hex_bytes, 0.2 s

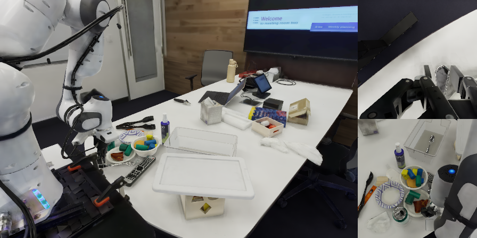R -382 612 756, -17 98 -1, -9 0 100, 33. Camera 635, 0 44 90, 100 1 0

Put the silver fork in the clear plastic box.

7F680382C800800800A12
